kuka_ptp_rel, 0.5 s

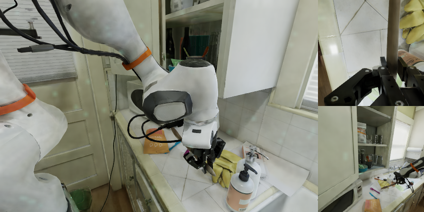R joints -45 -11 22 -157 21 160 70, 406 -196 157, 23 -5 -97, 89 -40 23, 18. Camera 30 -369 530, 65 66 -38, 71 -71 -2

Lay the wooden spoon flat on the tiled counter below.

PTP_REL {A1 -0.28, A2 10.72, A3 -0.20, A4 0.18, A5 -0.79, A6 10.32, A7 -1.10}
GRIP(0.2)
